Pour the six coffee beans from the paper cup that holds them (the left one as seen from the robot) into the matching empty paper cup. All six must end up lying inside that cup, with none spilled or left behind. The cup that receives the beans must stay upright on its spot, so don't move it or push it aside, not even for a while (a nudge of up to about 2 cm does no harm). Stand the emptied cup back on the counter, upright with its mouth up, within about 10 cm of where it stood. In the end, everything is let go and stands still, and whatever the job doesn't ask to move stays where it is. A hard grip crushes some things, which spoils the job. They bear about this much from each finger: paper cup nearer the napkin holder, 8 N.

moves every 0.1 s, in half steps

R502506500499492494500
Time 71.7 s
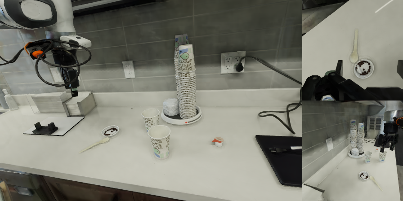C524 R417549389482598504438486577088e371446288

R506512501498486488500
R515530505492468472500
R527544510491452458500
R538556518484438451500
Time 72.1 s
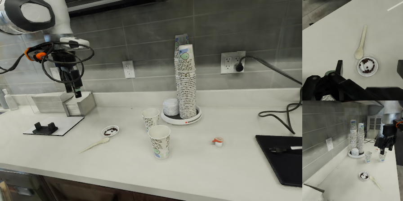C524 R419553389495600498426498567088e371445290

R544562526478430448500
R555564535472428449500
R562566543468428450500
R572564552463430451500
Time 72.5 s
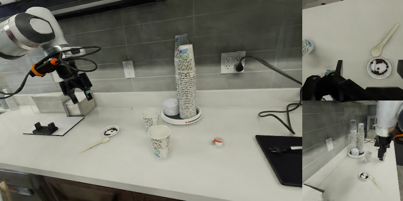C524 R426562392526596487411529534088e375445299

R581562562459434453500
R588560571455438456500
R589562575450442457500
R591562576442448458500
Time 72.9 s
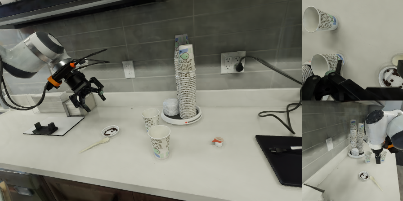C524 R437571398554582480416553493088e384448315

R593560578440452458500
R590560582436456459500
R588560581432458458500
R584558581426460459500
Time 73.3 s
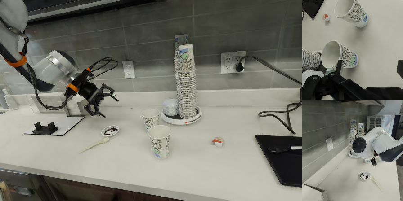C524 R450579406575560472435561455088e395459336

R585558577423464461500
R583558574419468464500
R582558570416472468500
R578560566415474484500
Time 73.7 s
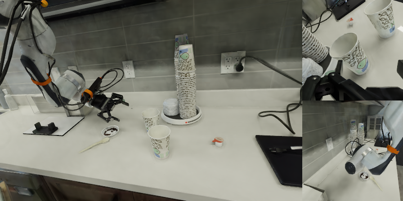C524 R461588413588535468455545423088e400475354

R573562561415476498500
R561552549426480508500
R550538539435484512500
R534520530452488508500
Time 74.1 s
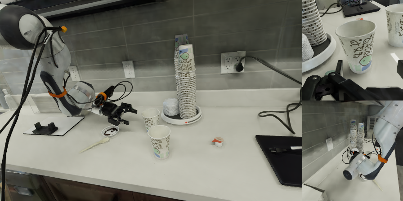C524 R469598418590527467463512408088e402488363

R520508524465490504500
R511498520480494501500
R508492515488496498500
R508490515492498497500
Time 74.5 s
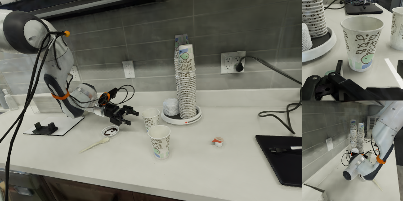C524 R470600419590527467465501406088e403491364

R508488513495498495500
R508488513497498495500
R506488513497500493500
R504490511
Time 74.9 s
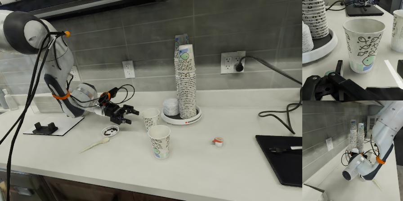C524 R471599420591525467466500406088e403491364

R503496509
R501500504
hold
hold
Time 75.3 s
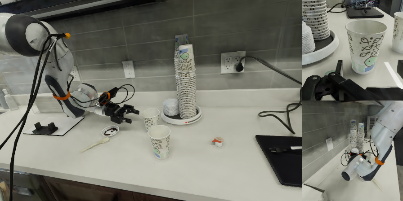C524 R471599421591524466465500406088e402493365

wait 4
R515502492
R529506486
R556514477
R578524468
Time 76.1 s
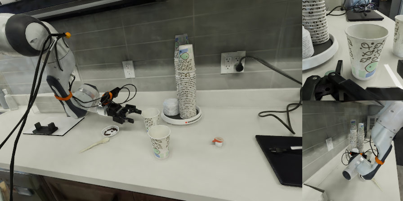C524 R475598419592521466465500406088e403493365

R591534464501498506500
R596540461503498507500
R580538467503498509500
R561532474503498507500
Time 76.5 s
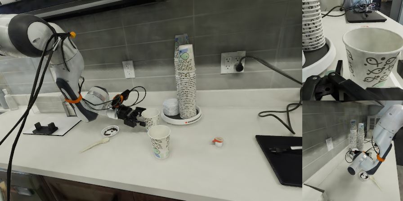C524 R489602414591521466465499406088e408495363

R539526484503498507500
R521522493503498507500
R510520500505498507500
R506518501505498507500
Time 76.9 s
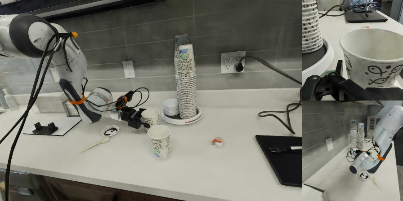C524 R493603412591521466465499406088e410495363

R504516501505498507500
R504516501505498507500
R504516501503498507500
R504516501503498507500
R504512499
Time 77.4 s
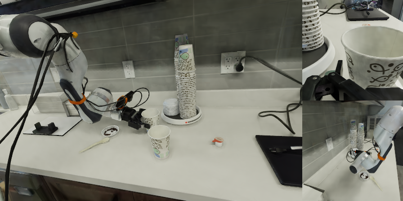C524 R493604412591523467466499406088e410495363

R503508496
R500504498
hold
R496500499
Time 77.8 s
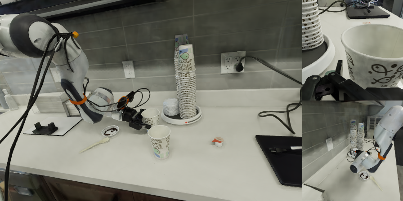C524 R494605412591524467466500406088e411495362

R494500499
R496500499
R496498497
hold
hold
R500496498
R500496498
R500496498
R500496498
R500496498
R500496498
R500496498
R500496498
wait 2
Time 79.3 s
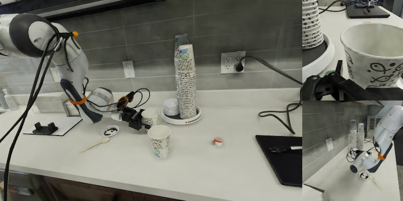C524 R493605412591525467466499406088e411495362

hold
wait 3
R498500500500500498492
R498500500500500498492
R500500500500500498495
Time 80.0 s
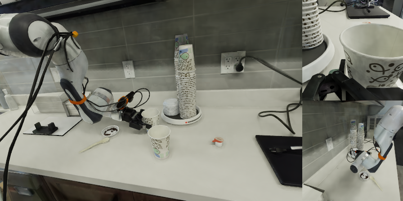C524 R493605412591524467466499406079e411495362

hold
hold
hold
hold
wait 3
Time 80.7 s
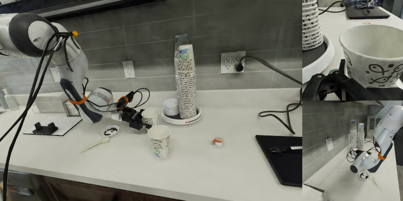C524 R493605412591524467466500406080e411494362

R498454500
R498408498
R497364495
R494336489
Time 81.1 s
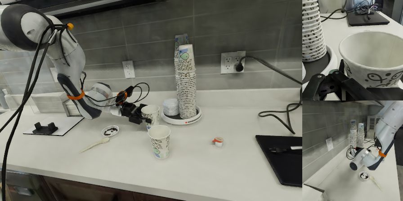C524 R494594413592522468466502406080e409488359

R487330467495502507500
R481336444490504511500
R472356408477508518500
R468376383464512524500
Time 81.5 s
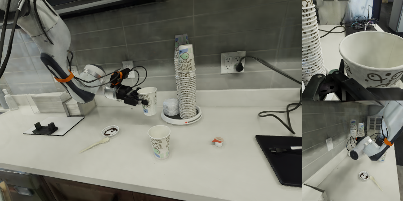C524 R493570408591522465465497406080e405472349

R467408357455516529500
R465434342450516532500
R465470332450516532500
R463494328452516533500
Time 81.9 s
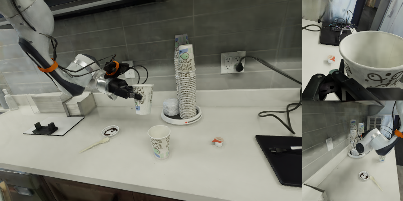C524 R490560387585522453460471413080e401462339

R465522330452516531500
R468538335454516531500
R475558344456516531500
R478570350457516529500
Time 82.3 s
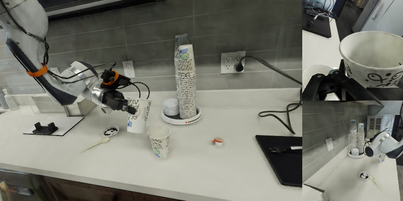C524 R486566363580520443459448425080e401459335

R484572374461516526500
R489576395466516525500
R493564430472514520500
R498550453479512517500
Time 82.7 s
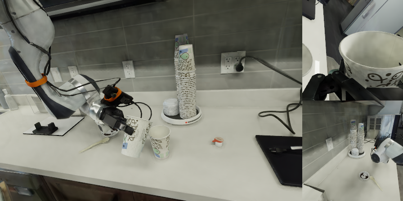C524 R484576348575516436461434436080e404461336

R498532475486510512500
R500516488492508509500
R501508496495508507500
R502502498497508508500
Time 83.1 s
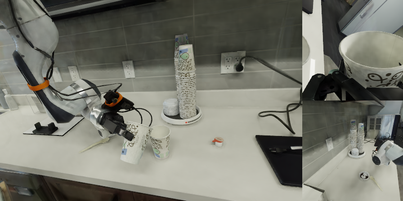C524 R484578346575515435461431439080e406463338

R502502498497508508500
R502502498497508508500
R504502501499506506500
R504504501499504504500
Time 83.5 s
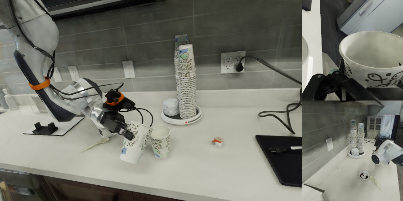C524 R484578346573516433461430440080e406463338

R502504500
R500506500
R500506500
R500506500
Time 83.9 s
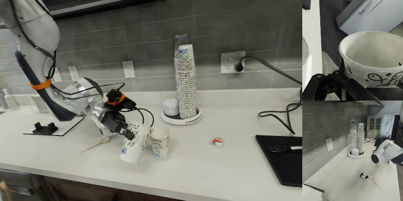C524 R484578346572517433461429441080e406463338

hold
hold
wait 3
R505496507493500505500
R508492511484500512500
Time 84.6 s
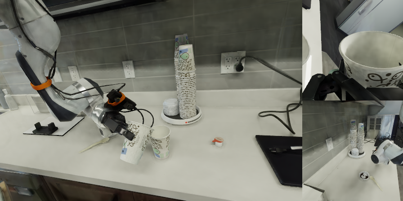C524 R484578346572517433462428442080e406464339

R513486518470500519500
R516480523462502524500
R518474523455502525500
R516474525451502526500
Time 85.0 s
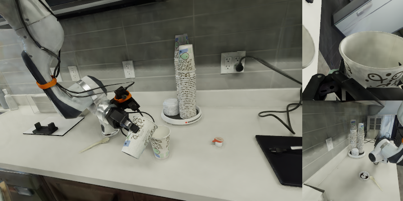C524 R487576349571514431473415455080e407465340

R516474527451502528500
R514474529449502528500
R513474531449502528500
R511474532449500526500
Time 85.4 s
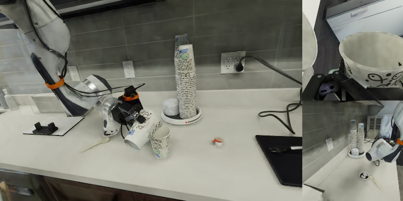C524 R491573352569509428487404476080e409469343

R509478534449500526500
R509478534449500526500
R510482536447500528500
R512482536447498526500
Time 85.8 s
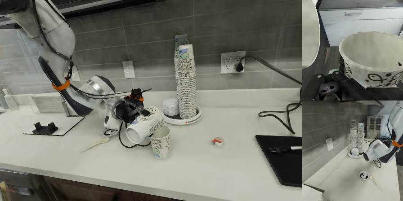C524 R492571356568503426502400498080e410472347

R514486537447498526500
R516486537447496526500
R513486531459496516500
R512488528463496514500
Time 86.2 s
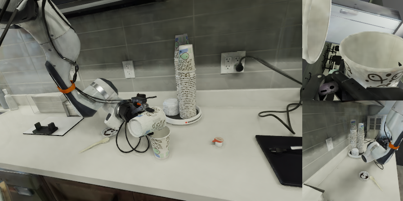C524 R494572358567498426516403518080e412476350

R512486528466496513500
R513486531463494514500
R513484533461494514500
R513484533461494514500
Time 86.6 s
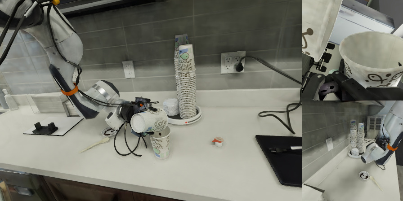C524 R496572361568494427525409531080e412479352

R510484528468496509500
R506484523477496504500
R505484519484496499500
R503482517488494498500
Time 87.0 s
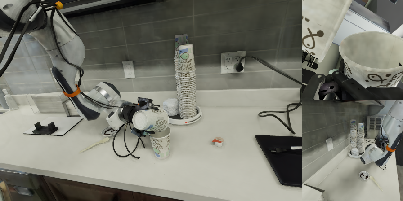C524 R497572362569492428530413538080e413481353

R501482516490494496500
R501482516490494496500
R500486512492496497500
R499492508494498497500
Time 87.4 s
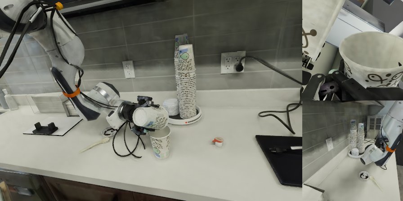C524 R497570364570489429528414542080e412481354

R499496504
hold
hold
hold
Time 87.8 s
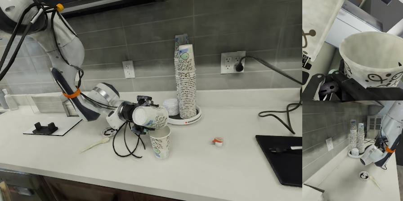C524 R497570364570487430527414543080e412482354

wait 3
R500498502507500497500
R499494508511498496500
R498484522529498486500
R494476534542496479500
R492470551561496472500
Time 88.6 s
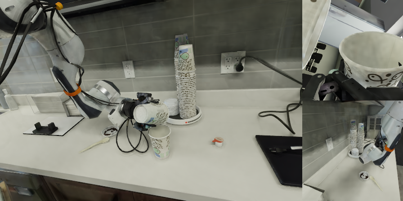C524 R498567368570489430520408535080e411481354

R488468563576494468500
R484476572587494466500
R483484576591494464500
R481498578593496465500
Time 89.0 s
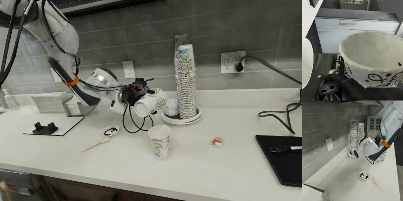C524 R497562380573501432501400499080e409477352

R483510578593496465500
R483524576593496465500
R483532576593496463500
R484540572593498463500
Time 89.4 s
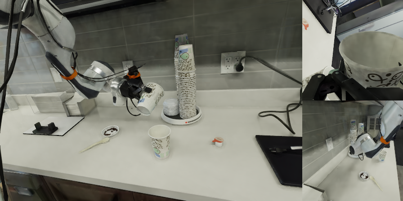C524 R496564392578514439483411458080e407476352

R484544570593498463500
R485552564593496463500
R488558563591496462500
R493564558591494462500
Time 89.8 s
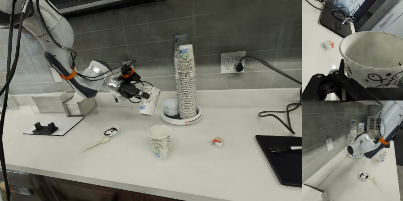C524 R495570402583523449470441425080e406476353

R494570552590494460500
R495584544590492460500
R494594539590492460500
R493612531568494471500
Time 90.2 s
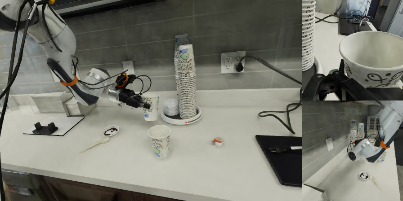C524 R495581409589524462465482408080e406480355

R492624525548496481500
R493614517530498491500
R499600518521498495500
R501574516514498498500
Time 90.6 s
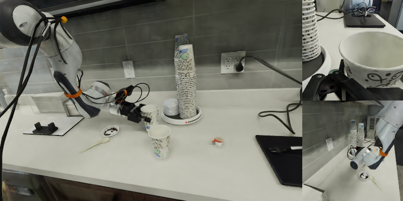C524 R494596410591522465466495406080e407488361

R503556517512500500500
R504538515512500500500
R502528514512500500500
R500520510512500500500
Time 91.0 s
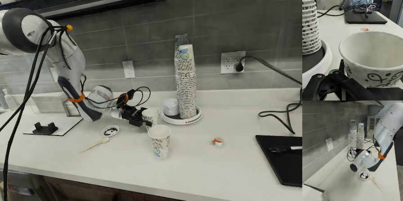C524 R494601411591522465465495406080e408493363

R498516510512498502500
R497514508512498502500
R497512508512498502500
R497510506510500502500
